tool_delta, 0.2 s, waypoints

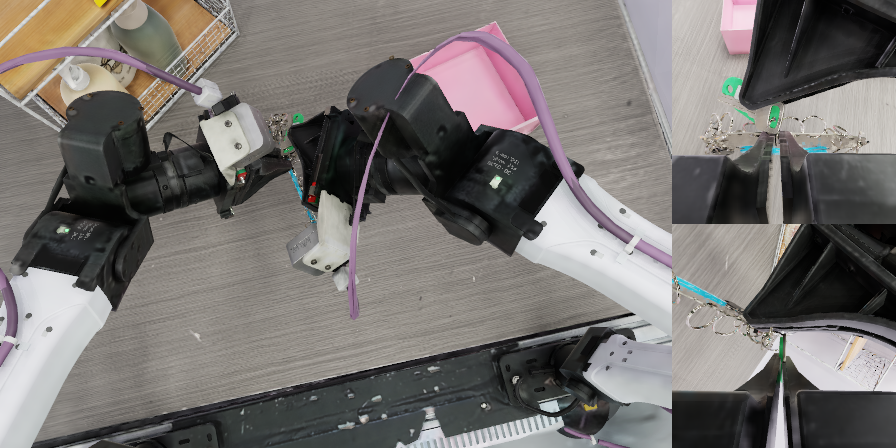R -45 524 191, -77 62 15, -59 -79 17, 4. L -66 549 175, 85 36 38, 41 1 -91, 3. Camera 764, 0 98 18, 100 0 0

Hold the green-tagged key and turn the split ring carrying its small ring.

R507485507507505502496 L491510500496497499497
